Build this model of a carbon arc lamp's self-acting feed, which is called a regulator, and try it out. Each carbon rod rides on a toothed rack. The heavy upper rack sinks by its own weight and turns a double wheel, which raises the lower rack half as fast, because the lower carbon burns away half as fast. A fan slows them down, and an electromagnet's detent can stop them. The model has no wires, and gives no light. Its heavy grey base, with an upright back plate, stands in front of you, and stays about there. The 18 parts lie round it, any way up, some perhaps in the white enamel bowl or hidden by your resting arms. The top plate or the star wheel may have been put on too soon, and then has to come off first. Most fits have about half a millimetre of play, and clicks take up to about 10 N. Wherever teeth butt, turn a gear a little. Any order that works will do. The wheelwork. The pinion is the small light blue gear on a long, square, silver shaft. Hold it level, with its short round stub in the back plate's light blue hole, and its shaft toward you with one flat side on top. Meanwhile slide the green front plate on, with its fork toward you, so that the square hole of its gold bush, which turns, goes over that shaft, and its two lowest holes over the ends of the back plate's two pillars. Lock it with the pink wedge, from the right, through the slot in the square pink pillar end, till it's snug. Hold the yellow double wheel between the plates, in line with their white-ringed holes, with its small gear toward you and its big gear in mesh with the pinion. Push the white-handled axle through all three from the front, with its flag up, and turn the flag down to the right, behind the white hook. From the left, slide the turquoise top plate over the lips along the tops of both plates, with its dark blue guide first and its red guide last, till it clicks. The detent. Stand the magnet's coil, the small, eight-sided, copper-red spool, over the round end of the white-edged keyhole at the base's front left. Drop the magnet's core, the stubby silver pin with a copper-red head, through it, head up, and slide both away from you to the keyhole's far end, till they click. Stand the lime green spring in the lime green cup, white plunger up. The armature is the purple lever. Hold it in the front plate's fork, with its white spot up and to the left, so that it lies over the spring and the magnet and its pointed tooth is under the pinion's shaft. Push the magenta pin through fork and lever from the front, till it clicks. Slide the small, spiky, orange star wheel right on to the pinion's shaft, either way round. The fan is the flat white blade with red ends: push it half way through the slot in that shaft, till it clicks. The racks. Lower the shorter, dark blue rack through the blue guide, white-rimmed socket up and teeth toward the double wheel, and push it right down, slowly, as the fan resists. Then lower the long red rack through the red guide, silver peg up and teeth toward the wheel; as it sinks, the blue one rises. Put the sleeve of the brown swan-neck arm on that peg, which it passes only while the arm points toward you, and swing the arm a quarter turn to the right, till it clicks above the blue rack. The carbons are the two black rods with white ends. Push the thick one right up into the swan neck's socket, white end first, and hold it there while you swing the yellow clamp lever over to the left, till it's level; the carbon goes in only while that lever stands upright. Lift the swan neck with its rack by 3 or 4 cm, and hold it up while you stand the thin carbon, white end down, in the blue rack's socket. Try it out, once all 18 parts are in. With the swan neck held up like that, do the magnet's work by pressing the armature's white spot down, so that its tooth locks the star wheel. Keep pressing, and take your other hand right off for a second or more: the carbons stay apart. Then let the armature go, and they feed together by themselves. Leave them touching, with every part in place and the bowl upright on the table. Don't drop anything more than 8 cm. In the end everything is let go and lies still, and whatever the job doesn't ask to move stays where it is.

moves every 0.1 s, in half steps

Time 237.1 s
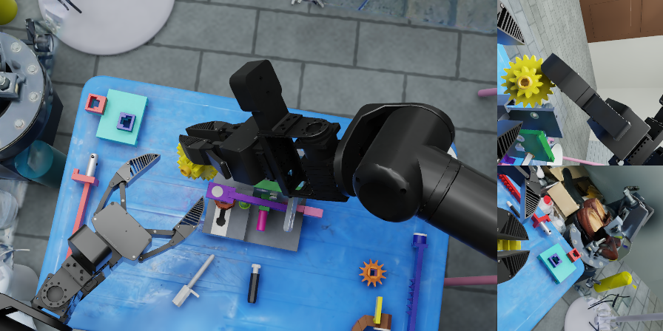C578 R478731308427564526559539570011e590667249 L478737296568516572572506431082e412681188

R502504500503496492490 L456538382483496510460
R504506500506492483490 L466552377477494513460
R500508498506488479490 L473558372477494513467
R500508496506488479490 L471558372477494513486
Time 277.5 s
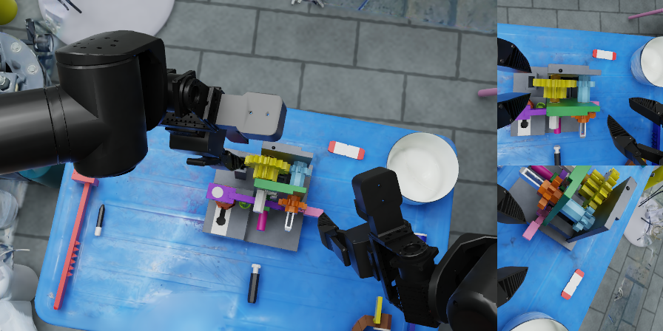C578 R534752285474585545592509538048e606671204 L497735306535594494480501402024e409640273

R522500564487450461500
R522500566486448463500
R524502570482446466500
R526502571480444466500
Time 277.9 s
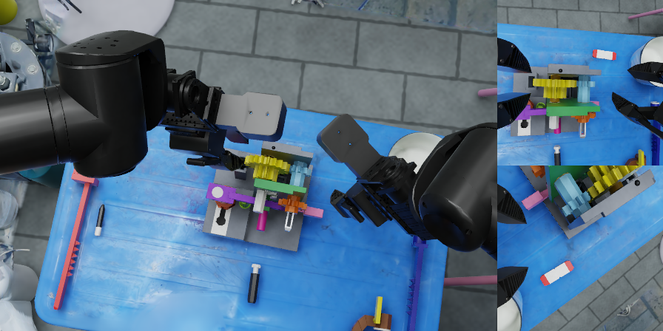C578 R540753298485596522567494574048e600667237 L497735306535594494480501402024e409640273

R528502571478444470500
R530504567477442473500
R535524560481450476500
R532542551484458480500
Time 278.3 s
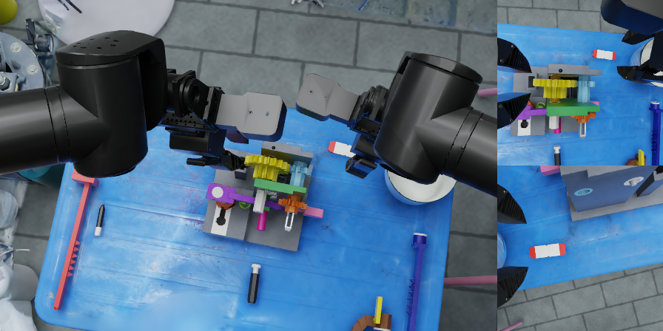C578 R544756311496600502534499594048e592652261 L497735306535594494480501402024e409640273

R525550521488476487500
R515542510497494492500
R508526497
R497512492
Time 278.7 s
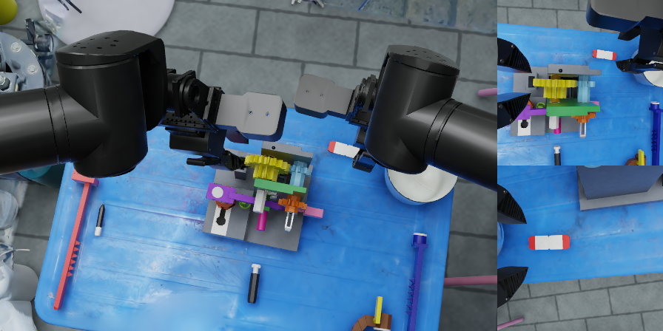C578 R546763313501600499528501596048e586652265 L497735306535594494480501402024e409640273

R498504496
R498504496
R498504496
R498504496
R498502496
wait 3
R500516498500498500500
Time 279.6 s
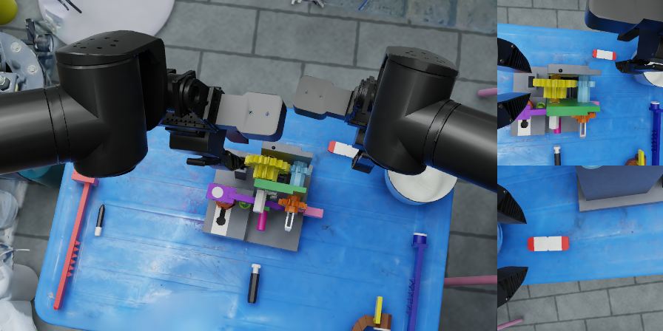C578 R546763313501600499528501596048e586652265 L497735306535594494480501402024e409640273

R500530496
R502524496
R502518500
R500518502502500502500
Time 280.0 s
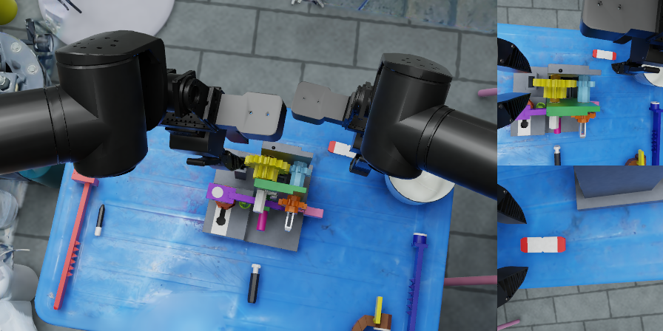C578 R546768313501600499527501596048e584654265 L497735306535594494480501402024e409640273

R502520498
R504516500
R502512504
R500514502
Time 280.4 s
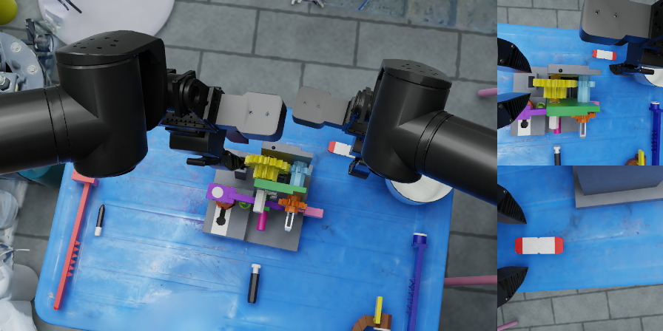C578 R546771312500600499527501596048e583656264 L497735306535594494480501402024e409640273

R500516500
R502510500
R502504500500500500460
R502502502502500500460
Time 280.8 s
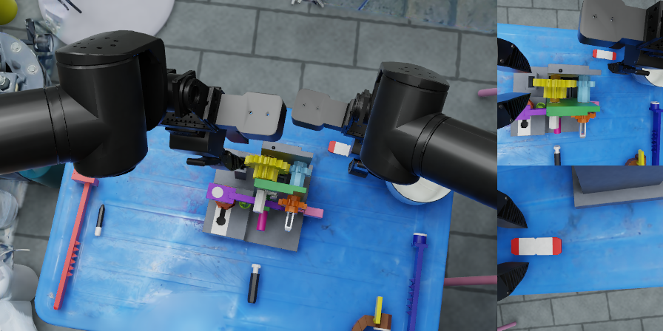C578 R546773312500600500527500596029e582657264 L497735306535594494480501402024e409640273

R502502502502500500462
R500502498500500500481
R502502498498500500482
R502502498498500500482
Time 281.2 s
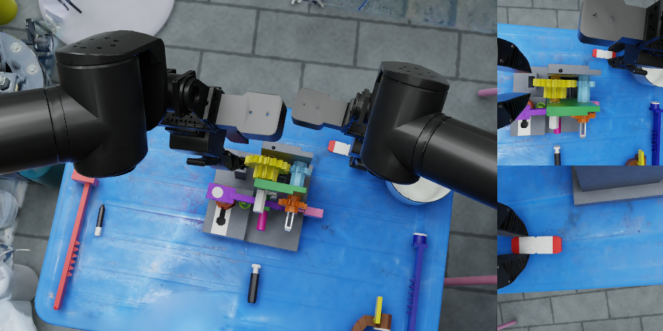C578 R546773313500600500527500596019e582657264 L497735306535594494480501402024e409640273

R502502498500500498482
hold
hold
hold
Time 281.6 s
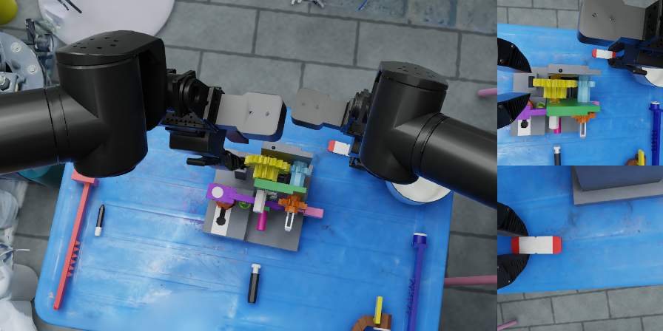C578 R546773313500600500527500596019e583656264 L497735306535594494480501402024e409640272

hold
R502478498 L497490494506512497506
R502452498500500502490 L497480488513524492506
R502412496504494518490 L493468479523540487505
R503386488508488531490 L491458471530554484500
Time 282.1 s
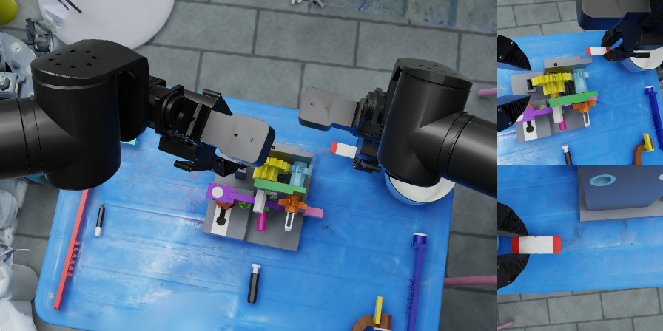C578 R546762310493600500523502597019e593651261 L496729303540591498459517410029e402636270

R501370476511484543490 L486454467537560486500
R490366467514482551490 L486452465539560487500
R463378460514480555490 L488452465539558487500
R431394458515478559490 L488452467541556487500
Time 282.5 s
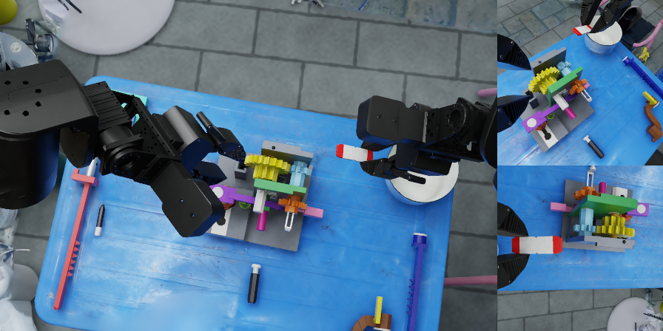C578 R540736302455589506509498600019e616639246 L494719297550586505429545446030e391629263

R396434456512478555490 L488452467541554489500
R385468461512482547490 L488452467543554489500
R381486466509486541490 L495460472541550491500e468490465
R392492472508488537490 L497470474539544493500e477496473
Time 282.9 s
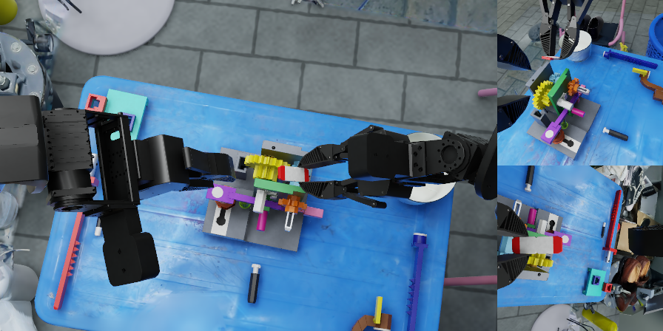C578 R519729295430571505499492600019e617643241 L492711292558581510420559487030e384625257

R425496483505490526490 L515496486521526493500
R452498489504494516490 L524522495506510497500
R480496500503498508490e491520495 L516522498
R492498501e497512492 L504510498
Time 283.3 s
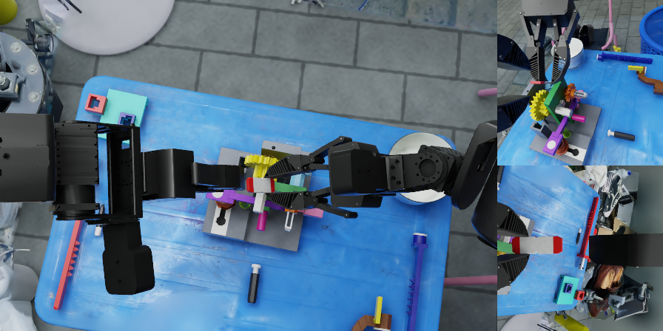C578 R507728291420560502494489599019e613649242 L495711290562578511421562503030e385626258

R501498506
R501498506
R501500506
R501500506
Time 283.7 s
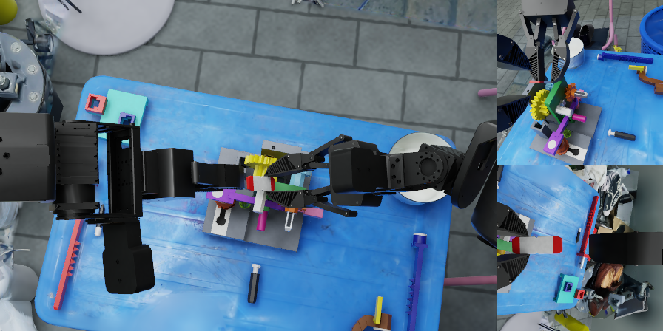C578 R507728292420560503495489599019e613649242 L495712291562578511421562503030e385626258

hold
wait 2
L510514499500498502500
L520524500
L516520496
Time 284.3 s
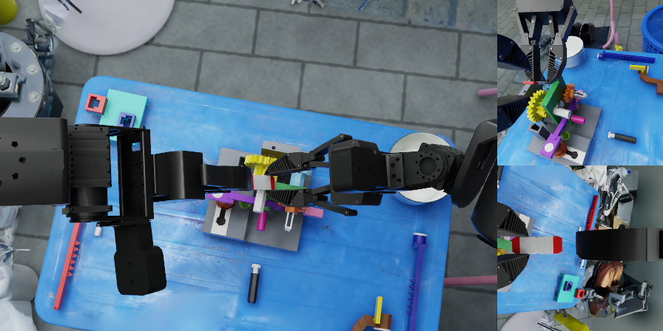C578 R507728292420560503495489599019e613649242 L498714291561578512421561503030e387628260

L510516501
L513516505
L512516503500498502500
L508514501
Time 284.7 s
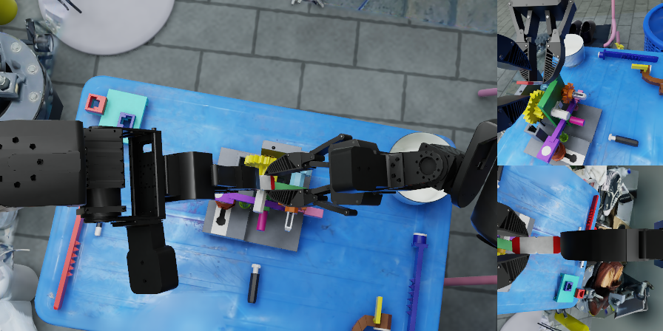C578 R507728292420560503495489599019e613650242 L500717291560579512421561502030e390630262

L508512499
L508512501
L508512503
L506510501
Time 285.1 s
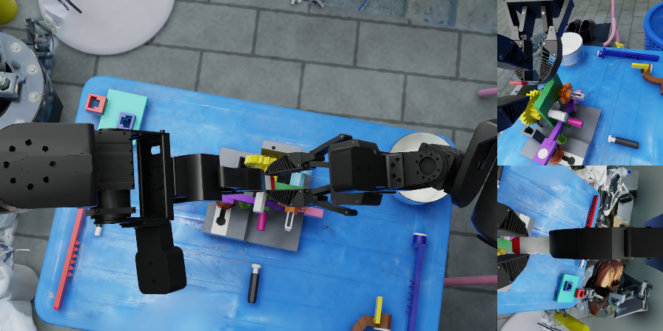C578 R507728292420560503495489599019e613650242 L502720291560579512420560502030e391631263

L504506502500500500471
L502504502500500500471
L500502502502500500480
hold
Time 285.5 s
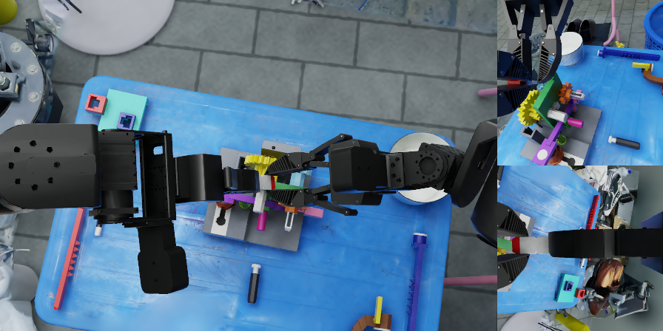C578 R507728292420560503495488599019e613650242 L502720291560579513420561502004e392632264

hold
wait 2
R500498498500500500514
R500498498500500500514
R500498500500500500511
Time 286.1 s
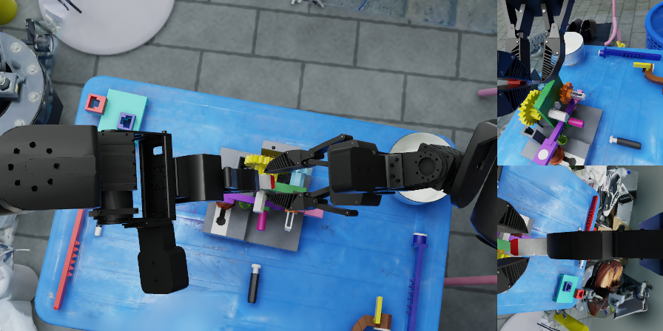C578 R507728292420560503495489599029e613650242 L502720292560579513420561502004e392632263

R502502502500502500505
hold
hold
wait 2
R516488498
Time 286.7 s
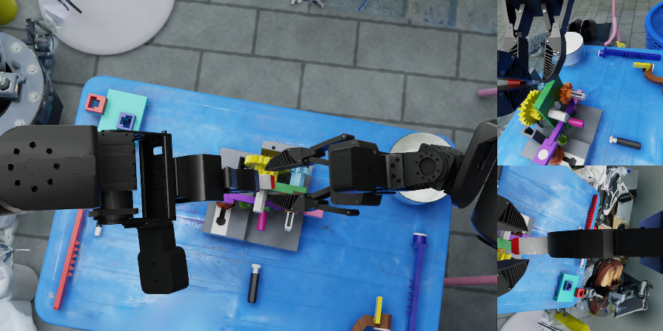C578 R507728292420560503495489599031e613649242 L502720292560579513420561502004e392632263

R532476498
R566472494498512496500
R591472487495524493500
R610498475488542487500 L508504479499502510497
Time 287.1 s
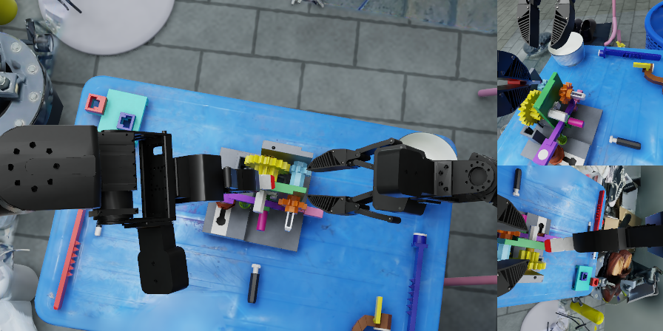C578 R524724291424564513509492599031e622640232 L502721291559580513419559502004e393632265

R610520463484556488500 L513510460501506522497
R602528456485554492500 L532514432500512536497
R594528457487550493500 L541520421500516548497
R565520468491536495500 L550518448494520551497
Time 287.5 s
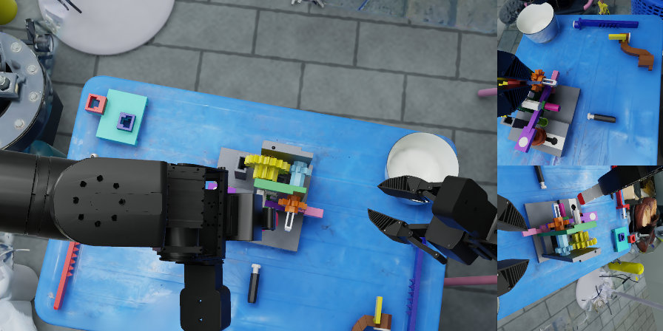C578 R545729285438571534546498589031e629630219 L507725278533594507406532509004e407633273

R539514475494522499500 L547520490492522551497
R515504488498510502500 L542520535497516543497
R505504493 L537524544496514535497e619508522
L520532532496506521497e569524504
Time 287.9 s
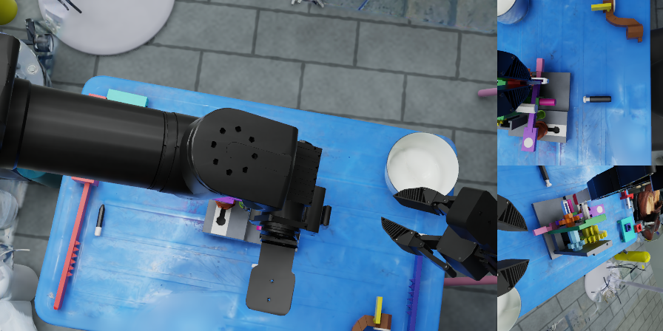C578 R549730283440571537552500585031e630627216 L514730281505600500402505520004e432633282

L512536515499500506497
L500524504
L502508500
L502500502
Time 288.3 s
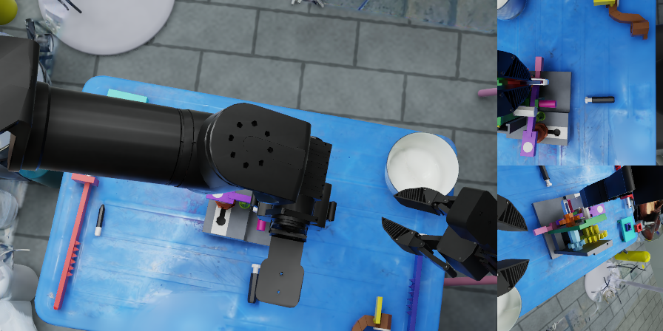C578 R549730283440571537552500585031e630627216 L515734282503600500402503520004e436636282

hold
L502500504
L505500505502500502497
L504504504
L502508502e497520494
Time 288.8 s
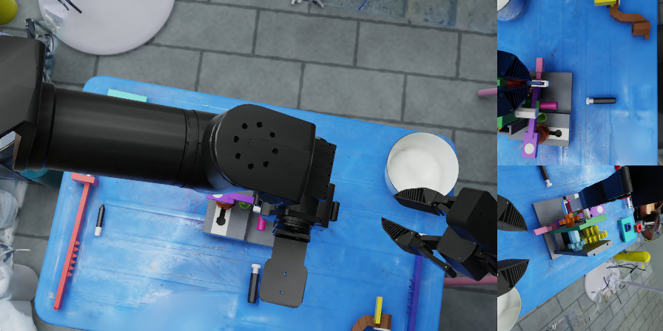C578 R549730283440571537552500585031e630628216 L516734282502600500402502521004e437636282

L498510502e493524493
L500510500
L500508502
L500508502
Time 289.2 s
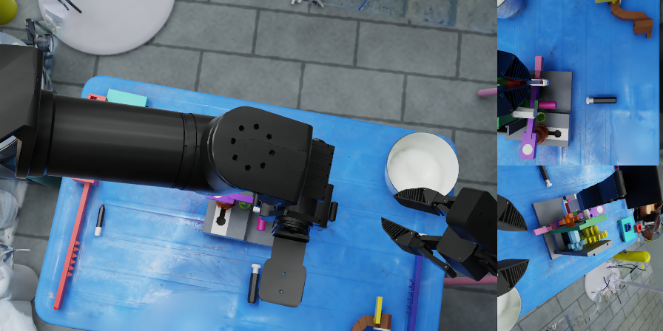C578 R549730283440571537552500585031e630628216 L515736282502600501402502520004e436639281

L502510500
L500514500e497524490
L500516500e495528489
L500516500
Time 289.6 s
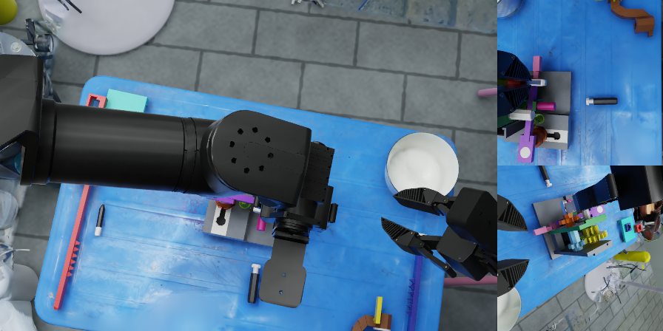C578 R549730283440571537552500585031e630628216 L516738282502600501402502521004e436642279

L500516500
L500516500
L500518500
L500518500e499522490
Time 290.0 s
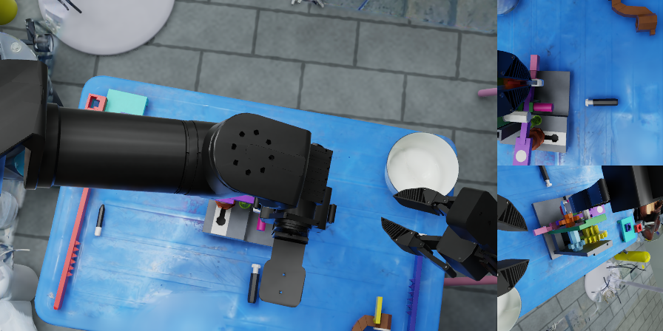C578 R549730283440571537552500585031e630628216 L516741282502600501402502521004e437644279

L500516500e499524488
L500512500
L500510500
L500510500
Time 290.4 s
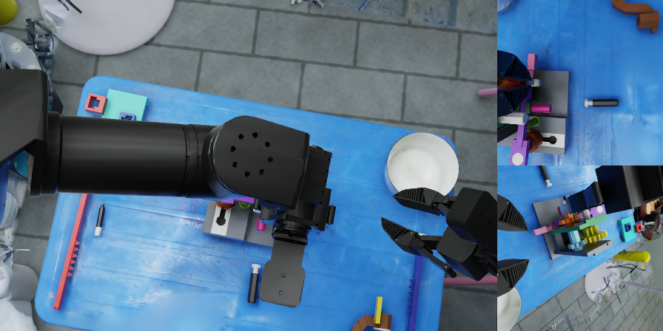C578 R549730283440571537552500585031e630628216 L516744282502600501402502520004e437647277

L500506500
hold
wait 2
L500502500500500500514
L500502500500500500514
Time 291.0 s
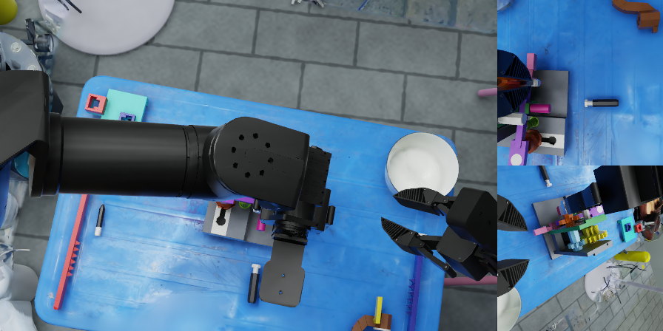C578 R549730283440571537552500585031e630628216 L516744282502600501402502520009e437648277

L500500500500500500511
L500500500500500500505
hold
hold
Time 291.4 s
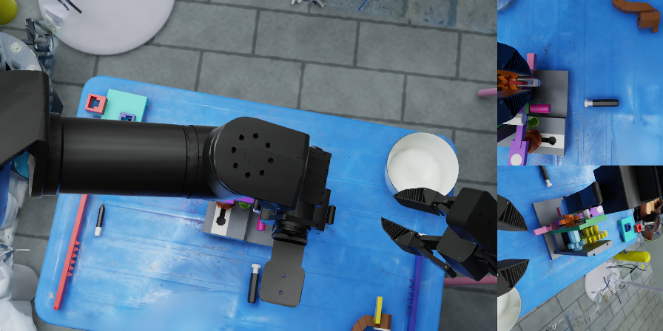C578 R549730283440571537552500585031e630628216 L516744282502600501402502520017e437648277

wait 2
L500482500
L500464500
L480446516500488498500
L459440531500474498500
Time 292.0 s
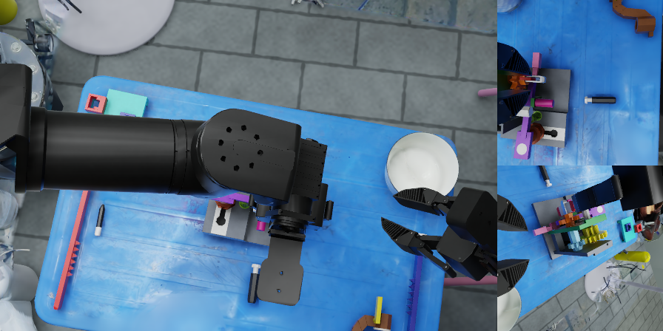C578 R549730283440571537552500585031e630628216 L512737284502600500401502514017e432646277

L428468553500456500540e418502483
L410498561500442500540e412514470
L395518563498436500540
L399516562498438500540
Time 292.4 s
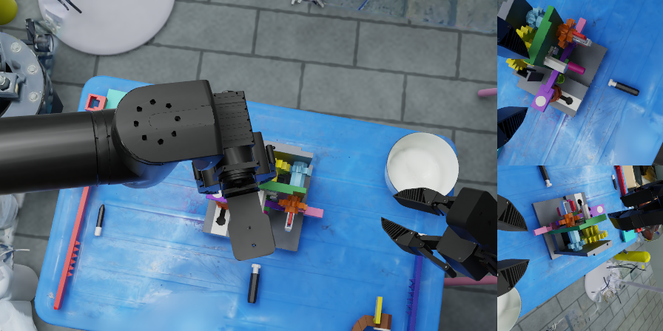C578 R549730283440571537552500585031e630628216 L493737297501600501404501473062e415646273

L399520564500438500538
L399526564500438500527
L399536562498438500513
L399540564498438502500
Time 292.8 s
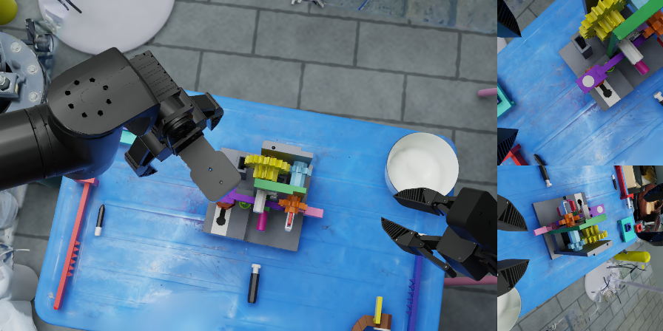C578 R549730283440571537552500585032e630628216 L473743310501600501425501434095e405648267

L400546562498440502500
L403550564500440500500
L399554562500440502500
L398554560500442502500
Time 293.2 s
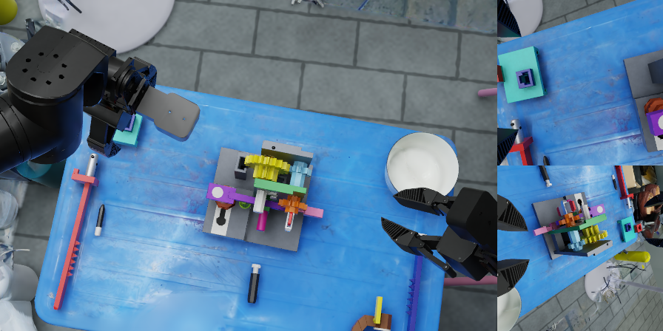C578 R549730283440571537552500585032e630628216 L453753323500600501459501409095e405652263

L423562547500454502500e525536493
L444570535498466502500e540540497
L475560513498482498500
L488544503500494500500
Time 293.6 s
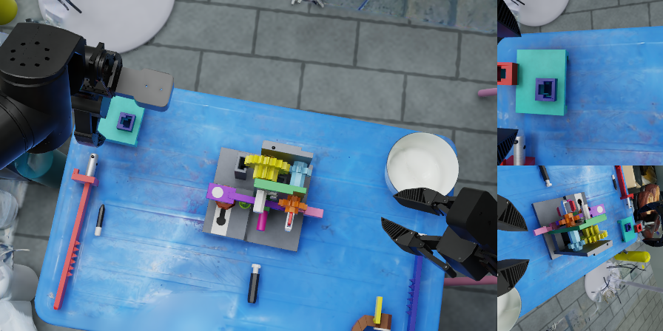C578 R549730283440571537552500585032e630628216 L444765329500600500478500403095e410658263

L496522500
L500506498
hold
hold
L498514502
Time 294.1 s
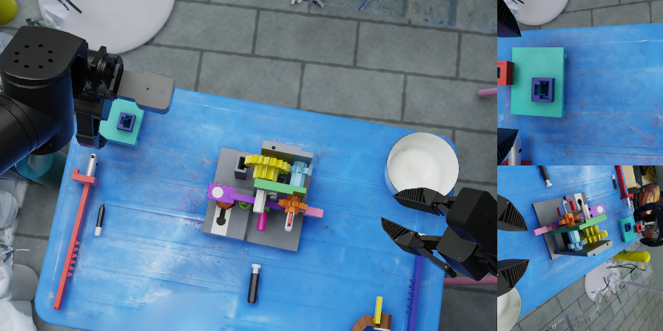C578 R549730283440571537552500585032e630628216 L444768329500600501478501403095e413660263

L498528502500498498500
L500524498
L498518498
L500516502
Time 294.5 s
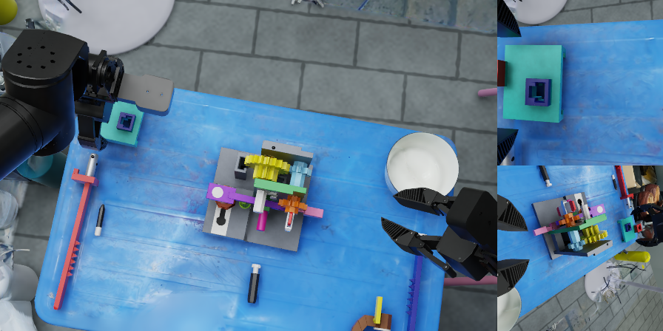C578 R549730283440571537552500585032e630628216 L444772329500600501478501402095e416661263

L502518500
L500516500
L500514500
L498514498
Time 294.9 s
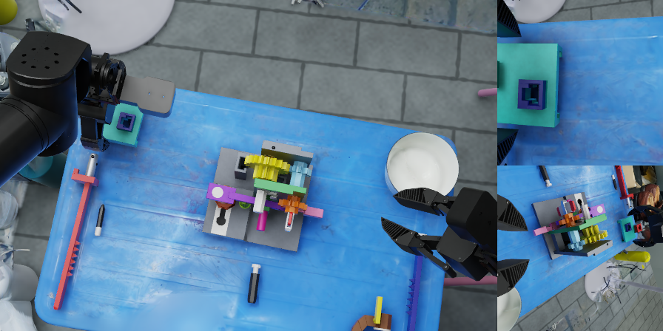C578 R549730283440571537552500585032e630628216 L444775330500600501478501402095e419662264

L500516498
L500512498
L500504498498498500460
L500500500498498500460
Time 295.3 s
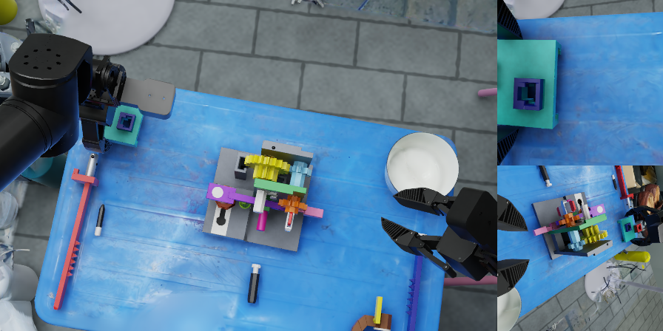C578 R549730283440571537552500585032e630628216 L444777329500600500479500402090e421663264

L502500500500500500460
L502500500500500500460
L500500500500500500460
L498500500500500500460
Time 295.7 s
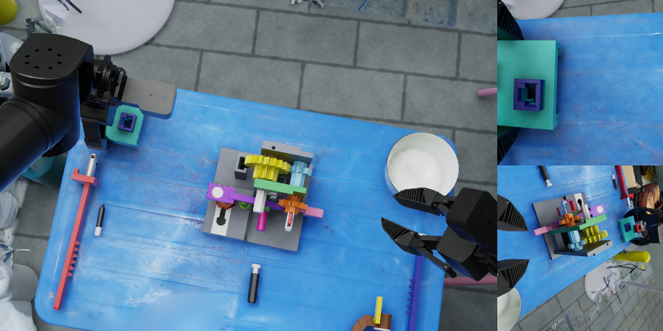C578 R549730283440571537552500585032e630628216 L444777329500600500479500402084e420663264

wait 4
L500478500
L500456500
L529436491
L558428477
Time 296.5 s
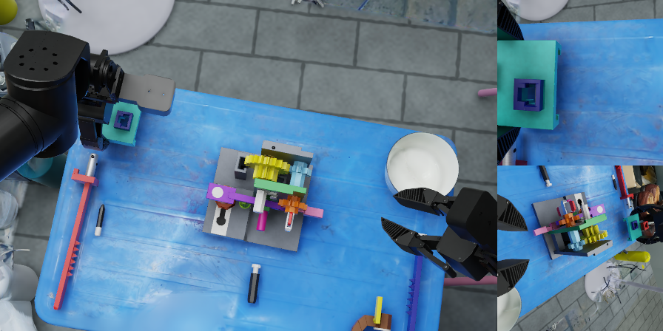C578 R549730283440571537552500585032e630628216 L445768327499600499480499402084e413660263

L590432461
L599438452
L607440447
L602440446502500498490
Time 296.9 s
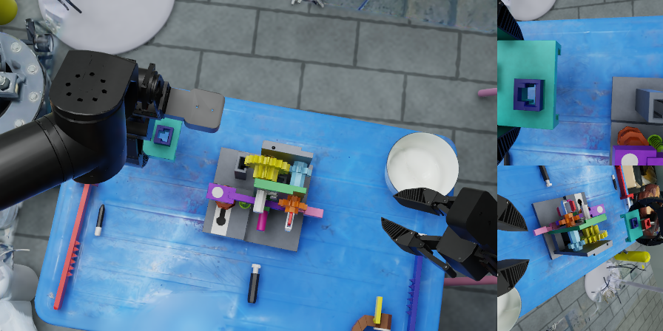C578 R549730283440571537552500585032e630628216 L461757318499600500480499402084e411659262

L603440448
L601442448
L586454460
L573466469
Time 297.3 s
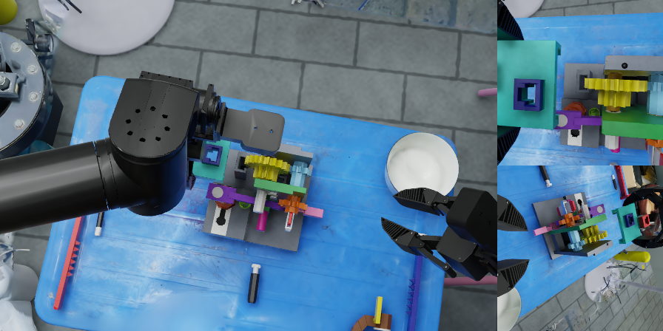C578 R549730283440571537552500585032e630628216 L481746308500600500481500402084e417660265

L552482480
L545490487
L522496495
L508498501
